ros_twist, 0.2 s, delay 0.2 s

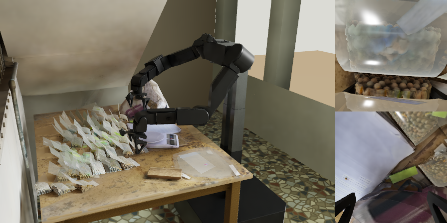R 452 -225 122, 4 1 -100, 67 -74 2, 99. L 561 127 14, 21 1 -98, 6 -100 1, 89. Camera 940 1689 808, -32 -88 -34, -94 34 0

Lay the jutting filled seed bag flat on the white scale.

right_twist: {linear: {x: 0.000, y: 0.000, z: 0.000}, angular: {x: 0.00, y: 0.00, z: 0.00}}
right_gripper: {position: 0.099}
left_twist: {linear: {x: 0.003, y: 0.018, z: 0.148}, angular: {x: 0.00, y: 0.00, z: -0.01}}
left_gripper: {position: 0.083}
